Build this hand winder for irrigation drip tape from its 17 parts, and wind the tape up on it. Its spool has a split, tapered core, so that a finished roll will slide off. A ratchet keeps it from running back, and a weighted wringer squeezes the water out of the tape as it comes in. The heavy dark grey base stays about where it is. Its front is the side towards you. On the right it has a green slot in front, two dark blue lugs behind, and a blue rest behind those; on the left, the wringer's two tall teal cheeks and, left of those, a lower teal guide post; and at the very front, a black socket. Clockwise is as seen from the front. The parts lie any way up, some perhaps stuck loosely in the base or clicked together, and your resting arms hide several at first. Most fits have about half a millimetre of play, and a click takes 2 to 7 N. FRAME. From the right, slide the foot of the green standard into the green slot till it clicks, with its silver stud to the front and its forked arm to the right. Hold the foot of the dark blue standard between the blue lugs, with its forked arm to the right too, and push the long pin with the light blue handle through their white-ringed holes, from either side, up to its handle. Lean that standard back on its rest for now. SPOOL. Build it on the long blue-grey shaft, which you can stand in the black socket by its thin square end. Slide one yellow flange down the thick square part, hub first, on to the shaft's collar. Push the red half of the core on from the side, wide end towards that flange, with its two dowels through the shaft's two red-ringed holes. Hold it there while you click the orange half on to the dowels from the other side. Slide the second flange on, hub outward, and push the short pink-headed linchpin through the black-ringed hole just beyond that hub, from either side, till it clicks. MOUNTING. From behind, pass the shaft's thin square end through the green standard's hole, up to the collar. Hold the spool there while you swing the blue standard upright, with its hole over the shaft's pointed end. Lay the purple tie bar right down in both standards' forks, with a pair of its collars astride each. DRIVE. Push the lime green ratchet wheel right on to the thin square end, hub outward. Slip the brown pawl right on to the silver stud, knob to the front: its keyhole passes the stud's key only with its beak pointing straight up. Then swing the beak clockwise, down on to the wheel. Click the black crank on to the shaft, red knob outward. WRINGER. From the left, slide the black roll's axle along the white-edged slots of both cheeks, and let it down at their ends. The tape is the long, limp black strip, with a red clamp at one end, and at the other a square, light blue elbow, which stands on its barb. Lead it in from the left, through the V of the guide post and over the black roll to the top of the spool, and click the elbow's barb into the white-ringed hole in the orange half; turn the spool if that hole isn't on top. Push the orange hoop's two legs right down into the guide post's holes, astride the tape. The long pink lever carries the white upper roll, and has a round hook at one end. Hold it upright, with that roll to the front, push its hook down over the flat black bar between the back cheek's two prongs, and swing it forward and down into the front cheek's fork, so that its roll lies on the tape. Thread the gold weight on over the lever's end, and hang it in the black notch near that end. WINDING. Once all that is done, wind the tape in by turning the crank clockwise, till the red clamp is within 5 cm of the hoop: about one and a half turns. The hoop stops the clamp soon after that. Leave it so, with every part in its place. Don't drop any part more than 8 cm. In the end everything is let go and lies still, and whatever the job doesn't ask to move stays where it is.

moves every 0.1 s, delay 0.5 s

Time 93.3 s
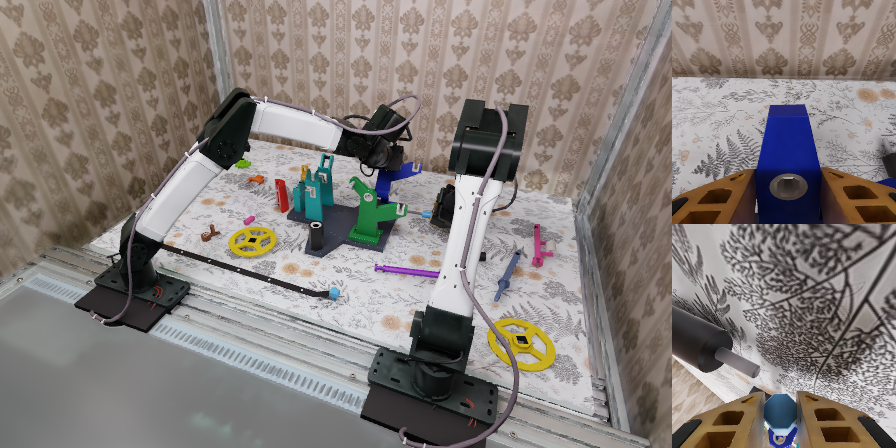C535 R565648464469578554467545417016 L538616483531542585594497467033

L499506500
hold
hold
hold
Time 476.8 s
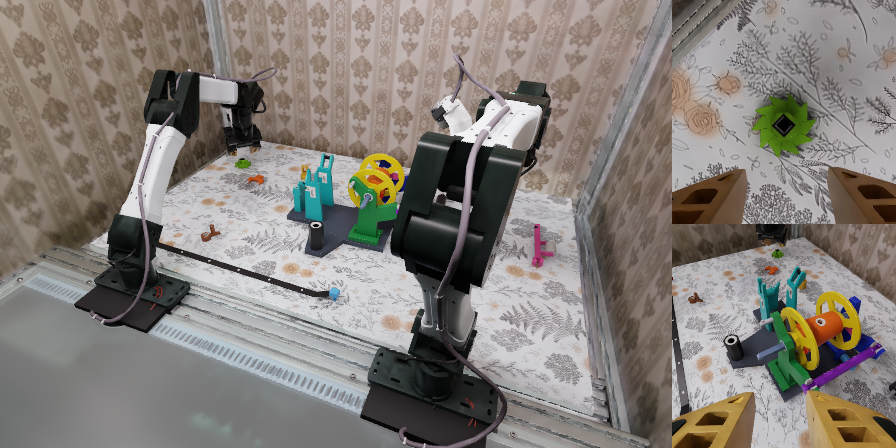C535 R543588417444544570578501562027 L431638536480586547591499541045

L497501514505500499500
L497501514505500499500
L497499515505501499500
L496498516505501499500
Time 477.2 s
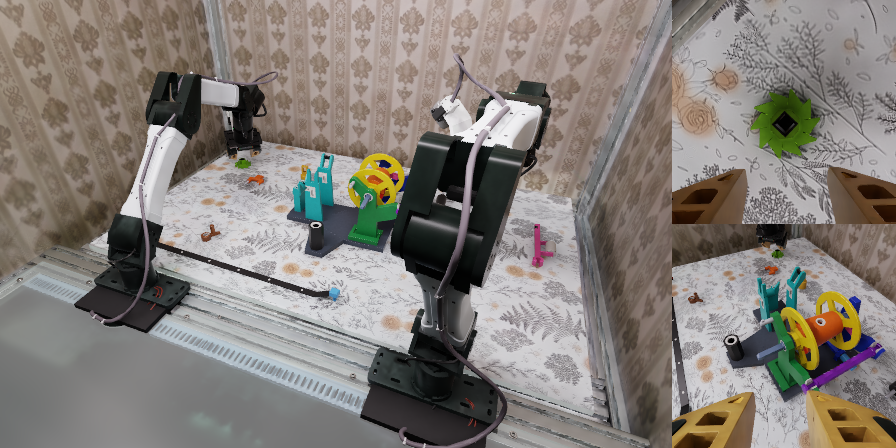C535 R543588417444544570578501562027 L431640536480587546591500541045

L497499515505501499500
L497499516505501499500
L498497517506501499500
L499496517506501499500
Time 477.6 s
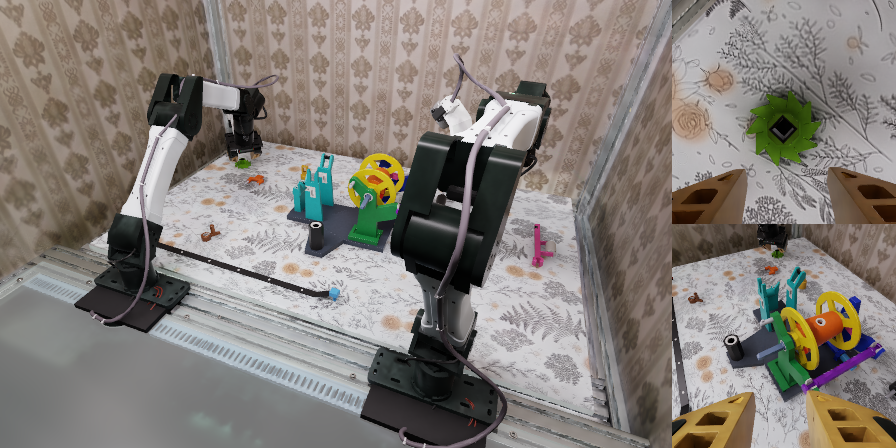C535 R543588417444544570578501562027 L431643537480587545591500541045

L499495518506501499500
L498495519506502499500
L498493520506502498500
L498491520507501498500
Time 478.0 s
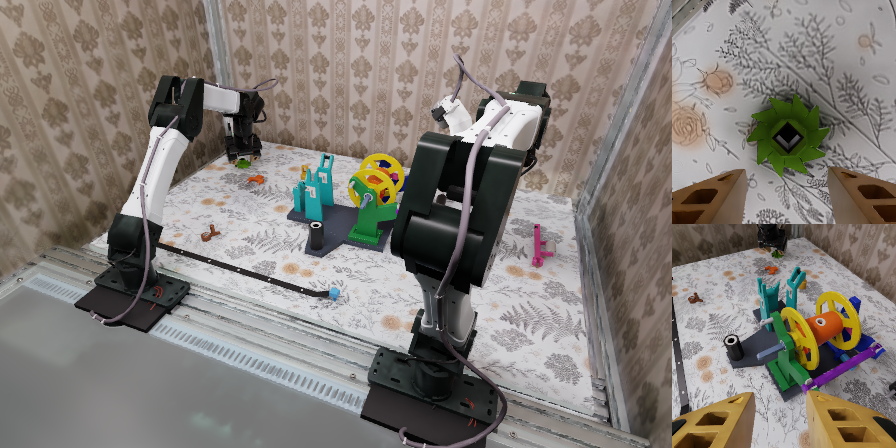C535 R543588417444544570578501562027 L430646537479587545591500542045

L498490519507501498500
L499492517506501499500
L499492516506501499500
L500492515505501499500
